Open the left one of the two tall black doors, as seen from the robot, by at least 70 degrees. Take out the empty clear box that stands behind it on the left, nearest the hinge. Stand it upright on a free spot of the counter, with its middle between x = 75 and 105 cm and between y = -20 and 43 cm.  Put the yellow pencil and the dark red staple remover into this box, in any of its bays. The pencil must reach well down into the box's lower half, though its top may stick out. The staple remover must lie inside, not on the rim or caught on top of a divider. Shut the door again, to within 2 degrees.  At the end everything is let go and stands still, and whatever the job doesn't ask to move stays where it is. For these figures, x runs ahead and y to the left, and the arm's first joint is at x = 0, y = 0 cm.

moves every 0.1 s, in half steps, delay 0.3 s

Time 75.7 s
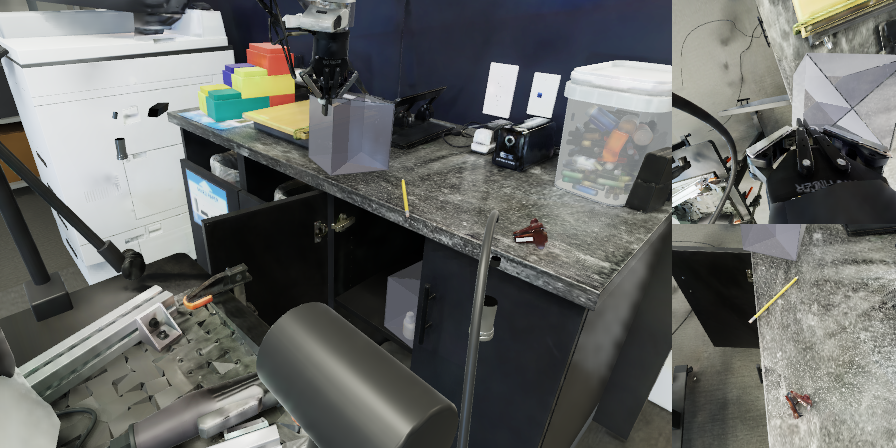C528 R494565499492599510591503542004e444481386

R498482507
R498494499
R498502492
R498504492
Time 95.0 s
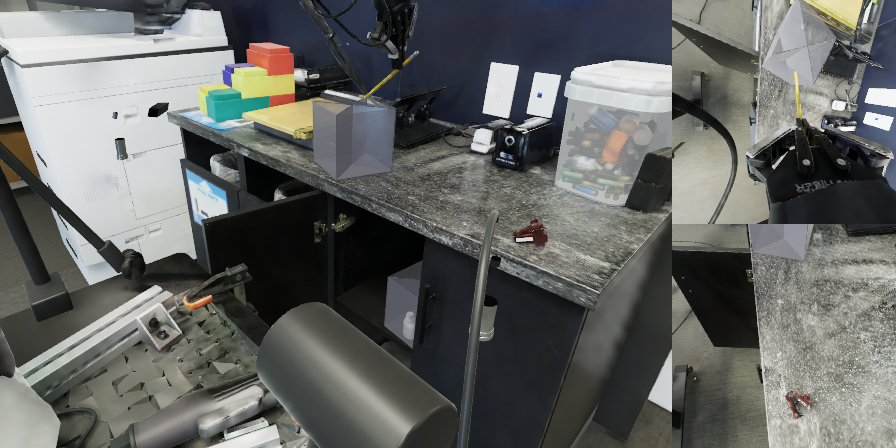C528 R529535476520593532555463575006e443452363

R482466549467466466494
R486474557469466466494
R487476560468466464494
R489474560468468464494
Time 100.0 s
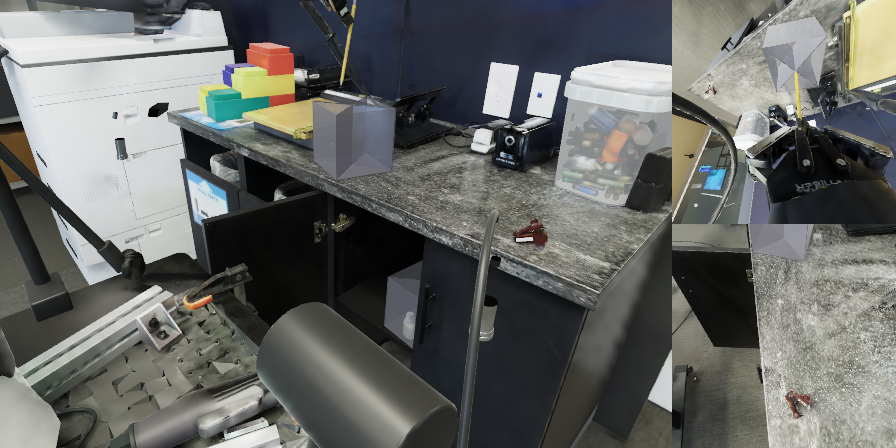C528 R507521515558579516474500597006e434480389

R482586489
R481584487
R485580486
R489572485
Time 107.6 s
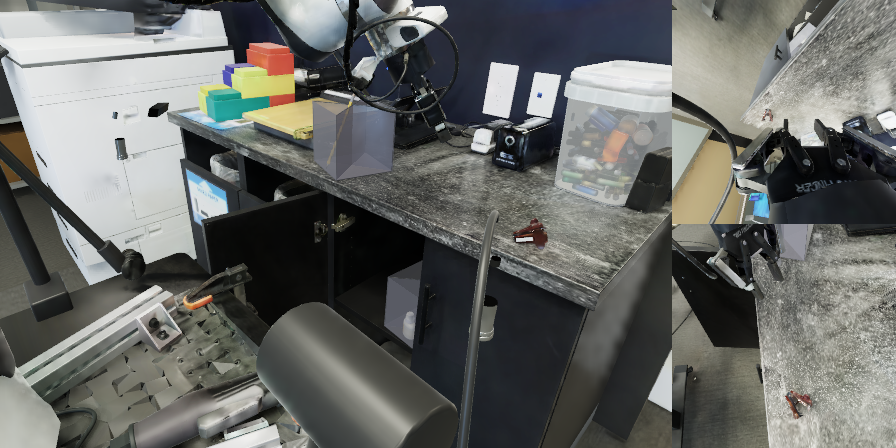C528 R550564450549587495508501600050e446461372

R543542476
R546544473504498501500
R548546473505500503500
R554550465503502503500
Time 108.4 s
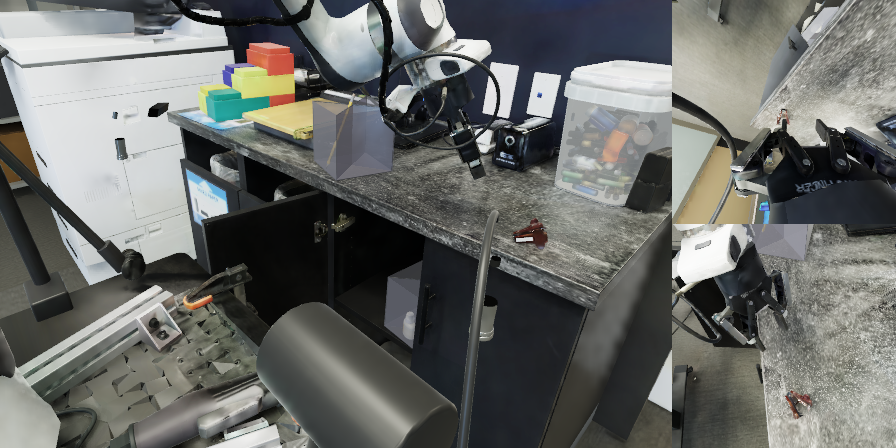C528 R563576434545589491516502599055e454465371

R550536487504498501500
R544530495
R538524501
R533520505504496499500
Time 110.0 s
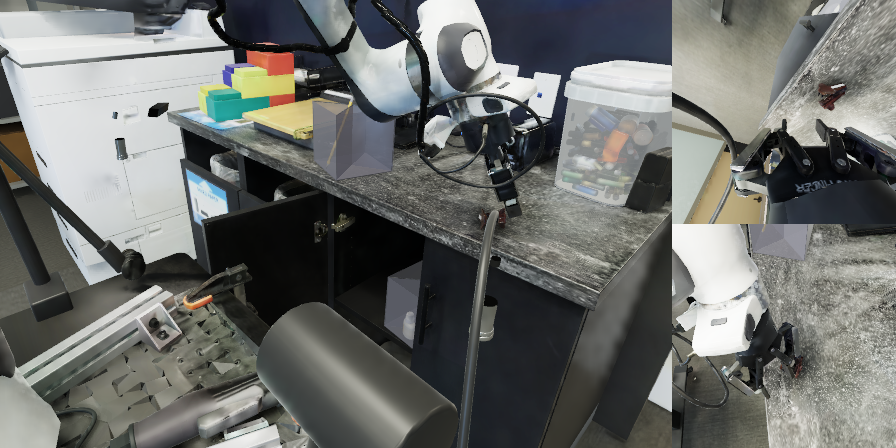C528 R575586422542590489522502598055e463472371

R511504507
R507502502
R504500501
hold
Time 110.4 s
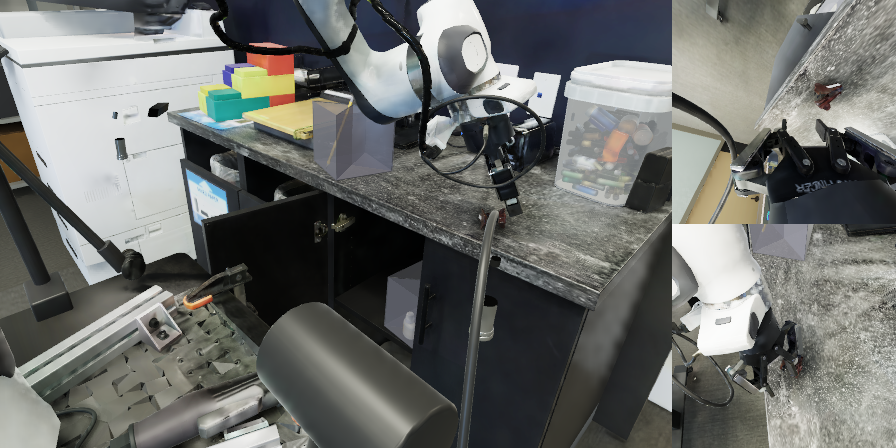C528 R576587424543590491520501598055e463473371

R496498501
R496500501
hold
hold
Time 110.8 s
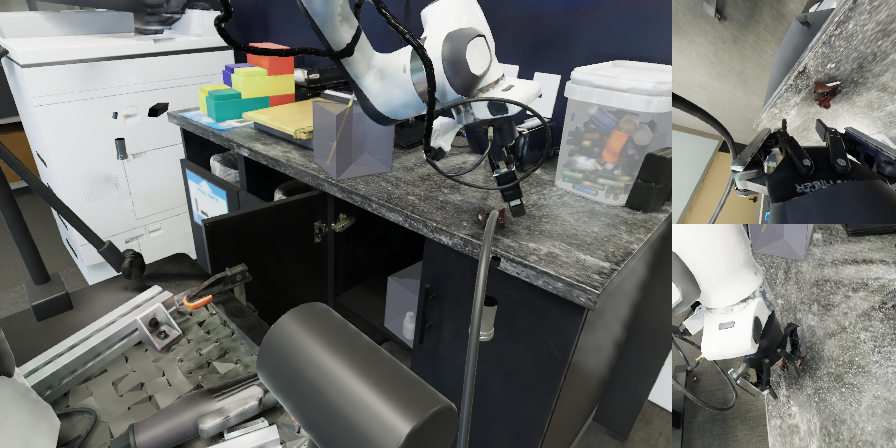C528 R577587424543590492519500598055e464474370

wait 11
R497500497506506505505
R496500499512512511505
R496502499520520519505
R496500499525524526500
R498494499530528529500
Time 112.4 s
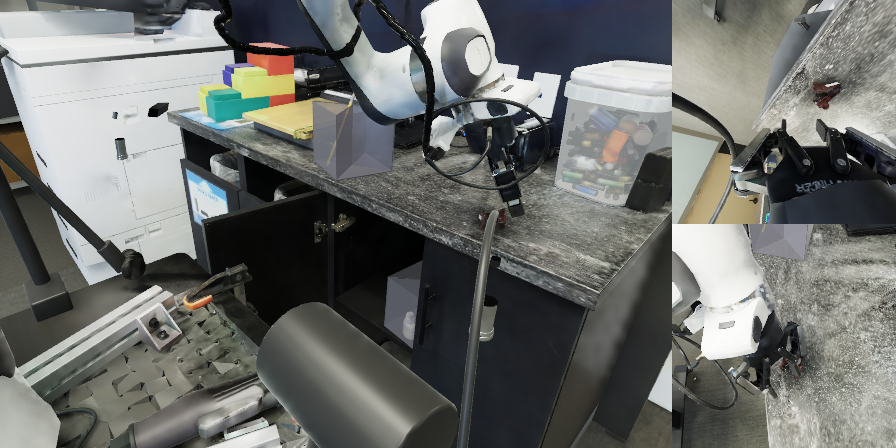C528 R577587425542590493520499598058e465474370

R498488501530528531500
R495486504533528532500
R494486506533528532500
R492488507533530532500
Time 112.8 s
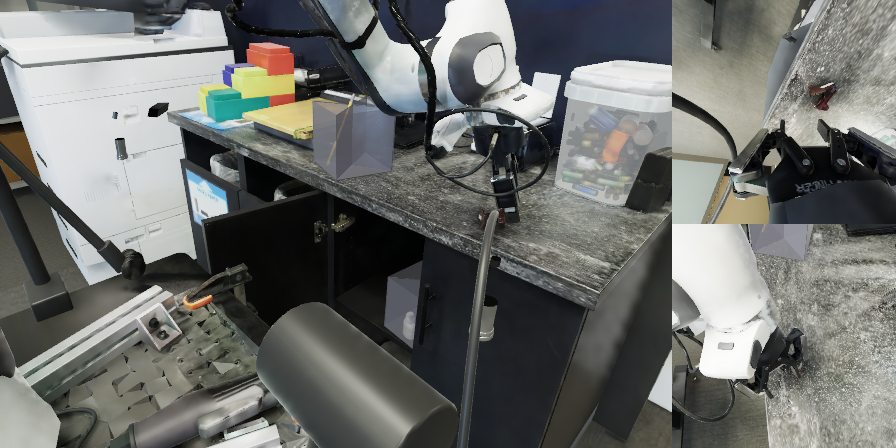C528 R577590424531595500533489594060e469474367

R492490507531530532500
R492490507531530532506
R494490506531528532506
R495492506533528532505
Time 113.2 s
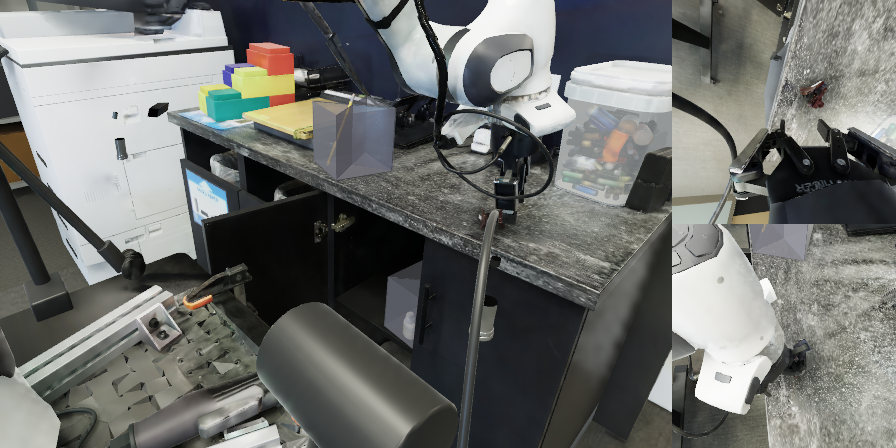C528 R576590425517598513550480585060e474474360

R497494505533528532500
R497498505533530532500
R500500506533530532500
R500502508533530532500
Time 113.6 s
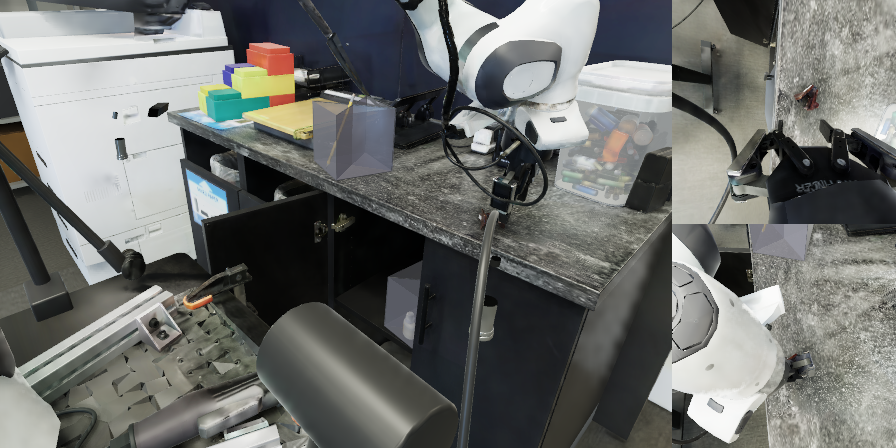C528 R575589425505596527565476572067e478474355

R500504508533530532500
R502502508533530532500
R502502508533530532500
R504500507533530532505
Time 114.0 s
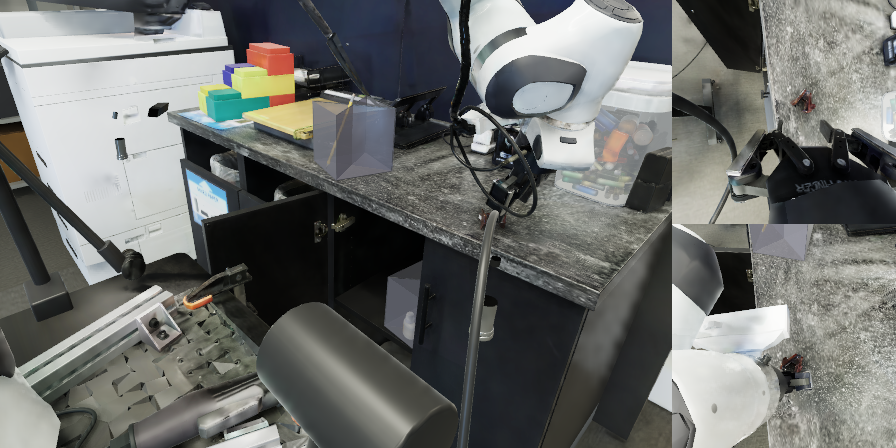C528 R574589425496590543579476557067e482475349

R504500507533528532505
R504500505533528532506
R504500505533530532500
R502500506533530532500
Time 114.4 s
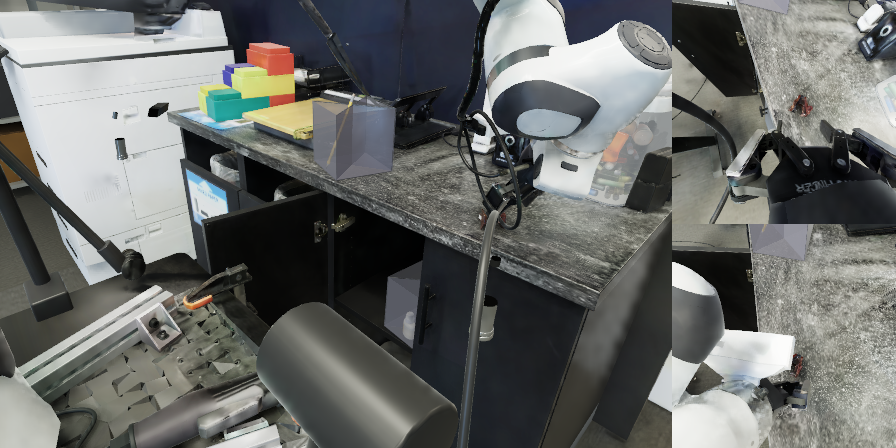C528 R573589426492581558590481540071e486477344

R501500504535530533500
R499500502530526529500
R496500499527522525500
R495500497516512518500
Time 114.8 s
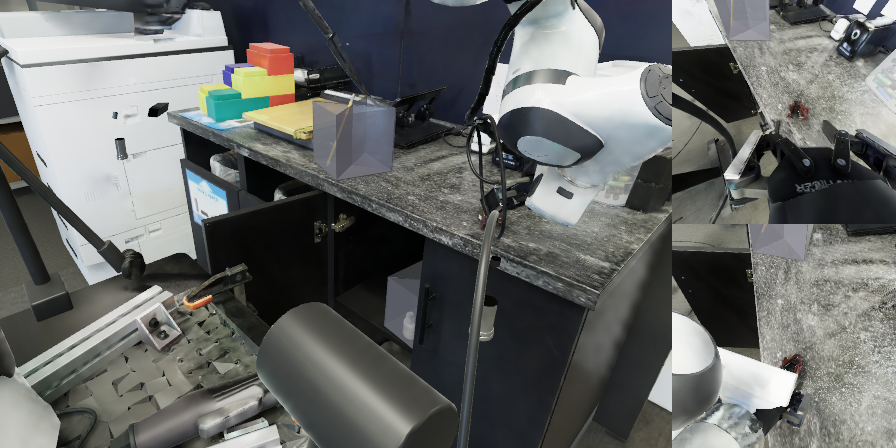C528 R574589427491569572597490523074e489480338

R494498500510506512500
R494496500504502507500
R494494502504502505500
R496496499502502506500
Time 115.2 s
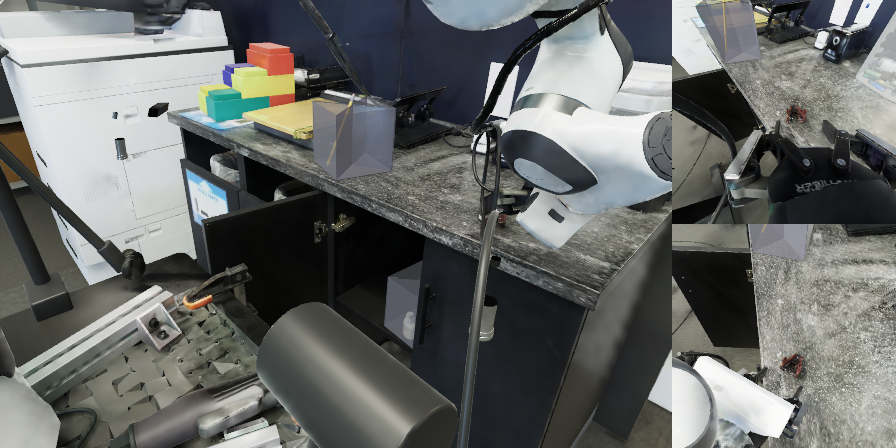C528 R574590427492559580599498512074e491482334

R496498495
R498498494
R496498495
R497498497
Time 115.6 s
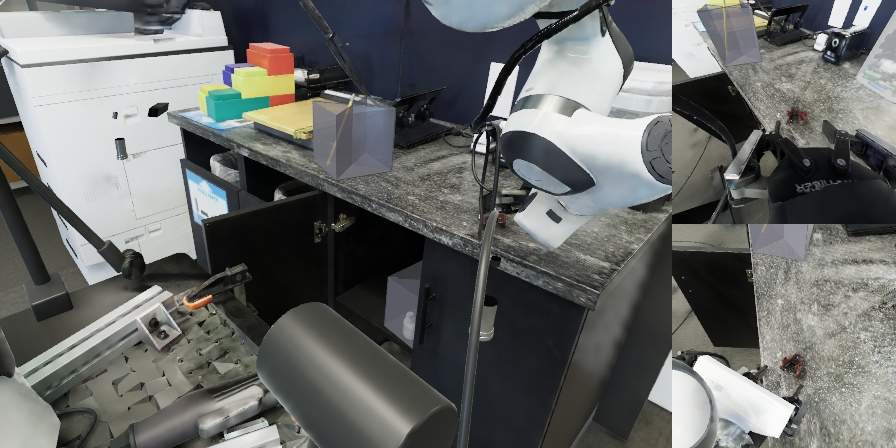C528 R574589428492558581599498511074e492482334

hold
hold
hold
hold
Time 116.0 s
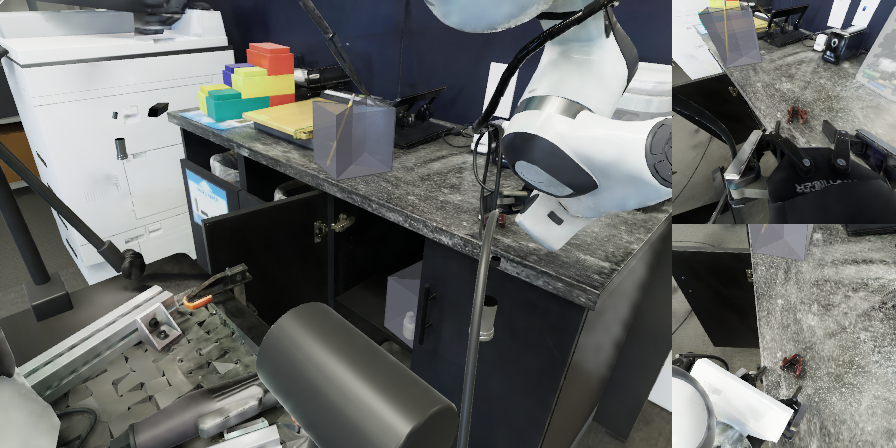C528 R574589427492557582599499511074e492482333

hold
hold
hold
R498520515
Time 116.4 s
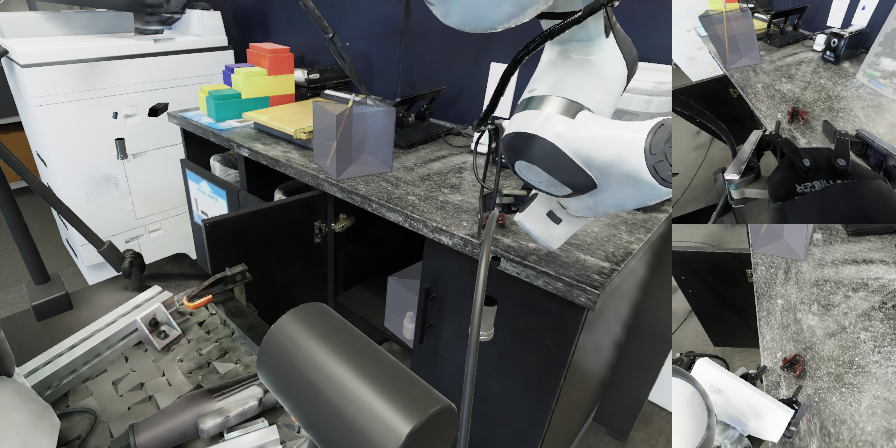C528 R574589428491557582599501510074e492483333

R496534526
R497538530
R500544535499500498493
R511544536499502496493
R519540534501504496494
R523538533500504494500
R524528524500504494500
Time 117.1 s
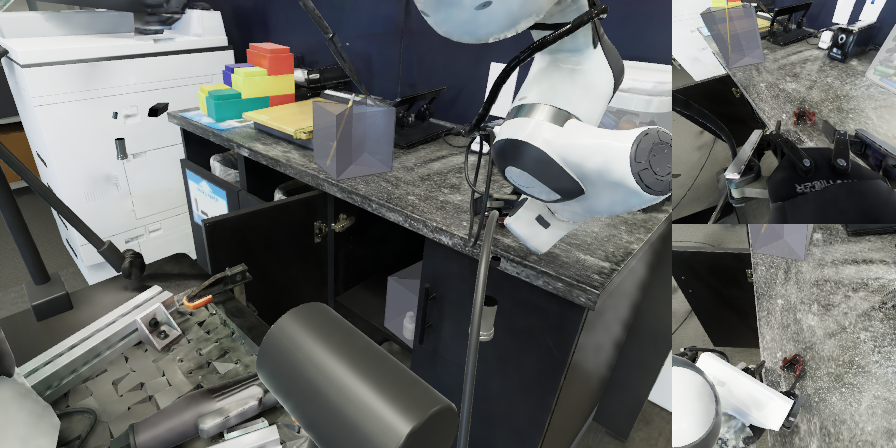C528 R570593431489557581599503512070e492484335

R523526522500504494495
R523522522500504494495
R522524523498504494500
R522526525498504494500
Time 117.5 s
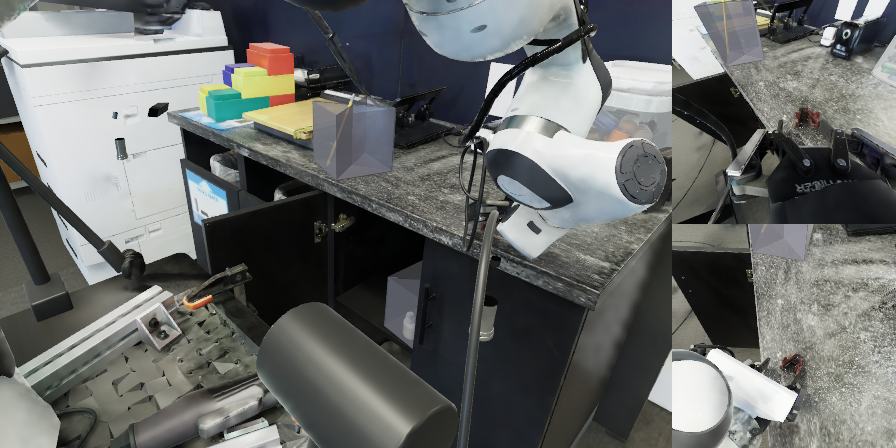C528 R570596434489557581599503512066e493488336

R520526525498504494500
R521524521498504494500
R521520514498504494500
R522516510499504496500
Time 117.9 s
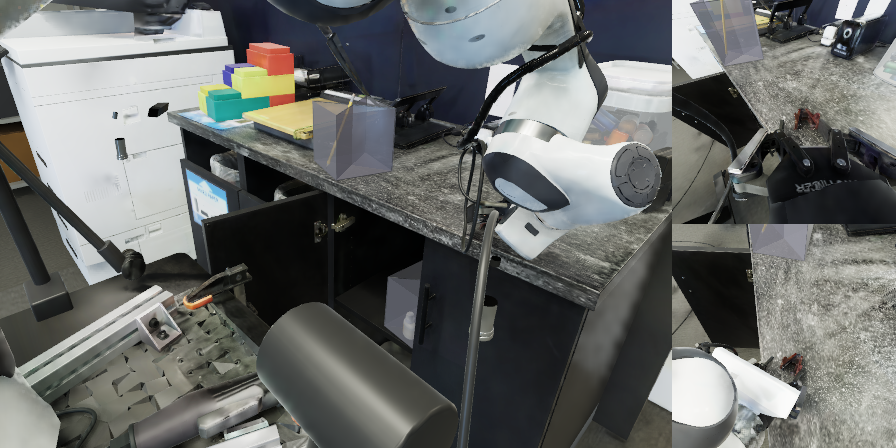C528 R570598436489557582599502512062e493489337

R521514508499504496500
R521514508499504496460
R519514509499504496460
R517512507499504496460
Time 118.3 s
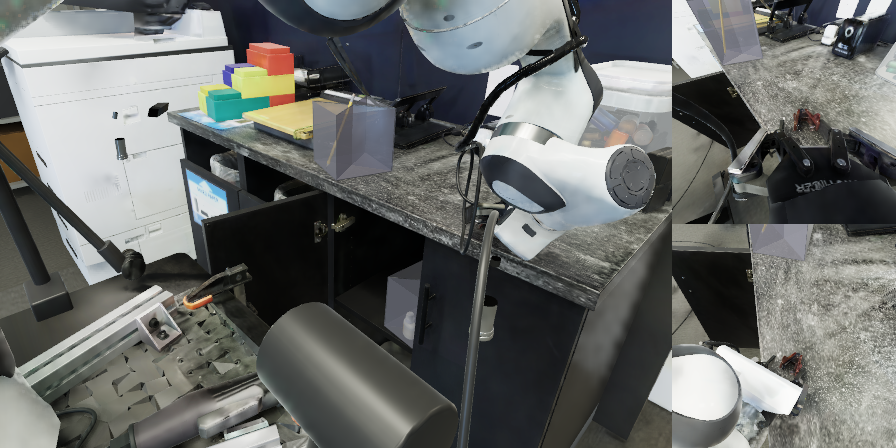C528 R570599437489557582599502512062e493491338

R511510507499502496460
R506508505499502498460
R502508499498502499468
R499508498498502501472
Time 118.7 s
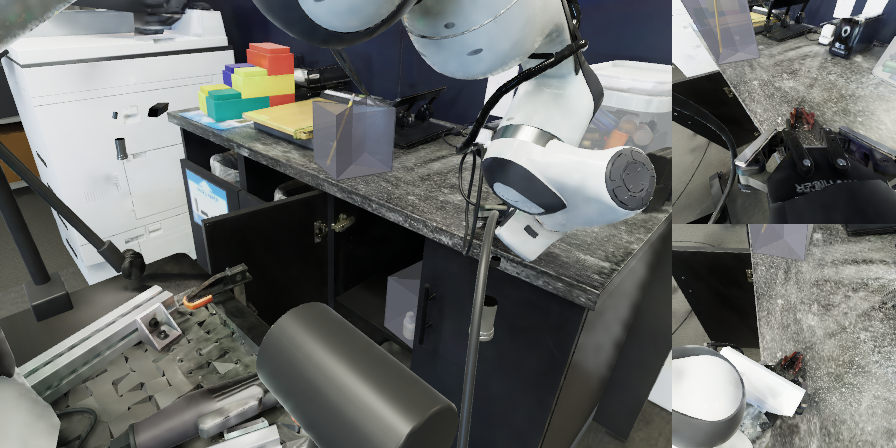C528 R572599438491557582599501511037e494492339

R499508496498500501472
R496508495498500501472
R496508495
R496508495
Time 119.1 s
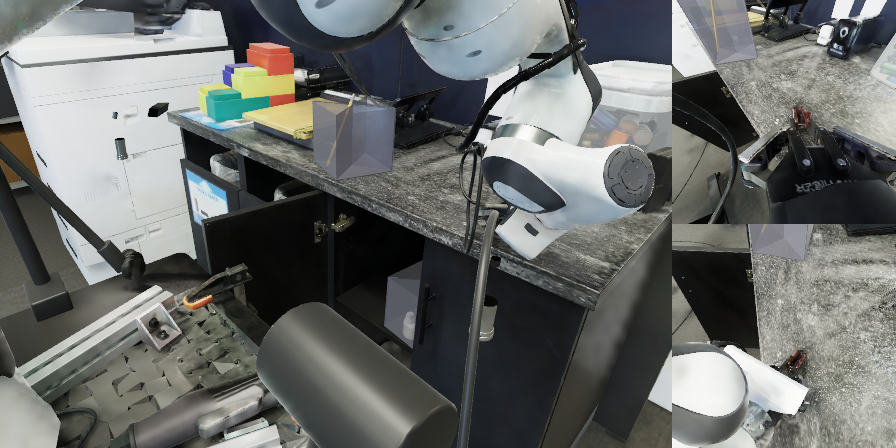C528 R573599438492557582599500510028e493492340

R496508495
R496508495
R497508497
R497508497
R496508495
R497508497
R497508497
R496508495
R496508495
R497508497
R495480497496500499490
R495452497493498496490
R477418515487496491490
R457384532480492489490
R434368549473490487490
R415364557467488487490
R402370557464488486490
R401380551464490486490
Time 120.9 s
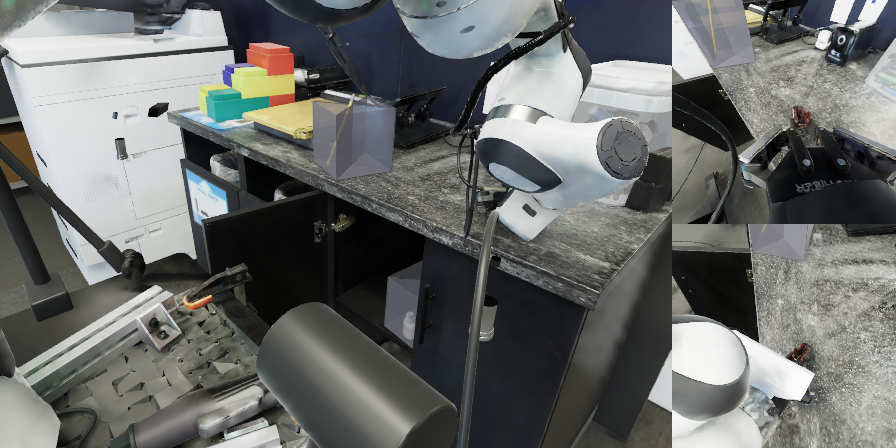C528 R573592443494560580599497510028e491488342

R403386544464490486490
R407390539464490486490
R409396538464490486490
R410400540466492485490
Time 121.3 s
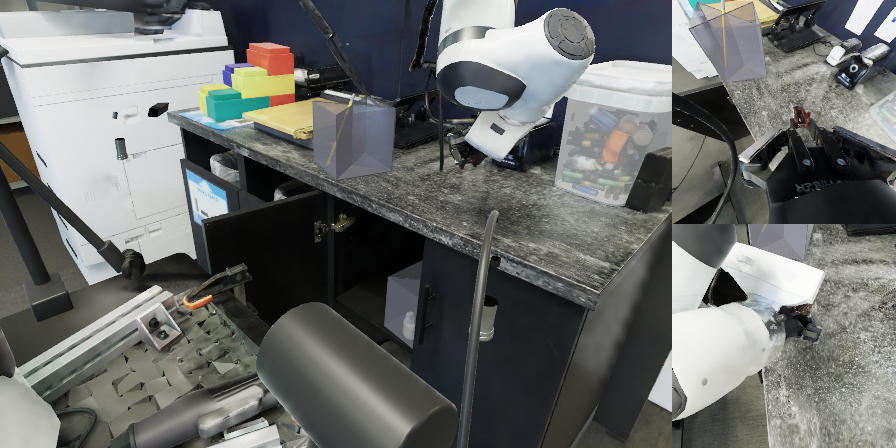C528 R562575458495571570598491516028e480474351

R414416539469492487490
R420432533469492488490
R428444526472494490490
R432456525472494492490
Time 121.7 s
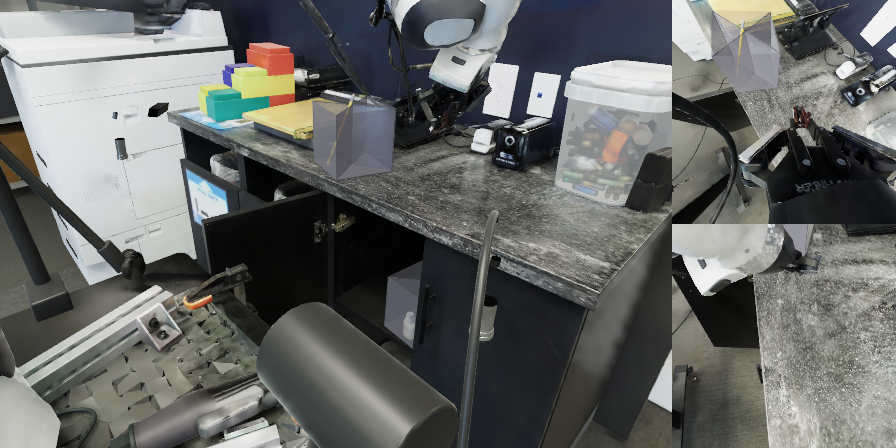C528 R550561470499581559597486522028e469465359

R435458528472492492490
R437462532473492494490
R438466538470492492490
R439472541470494492490
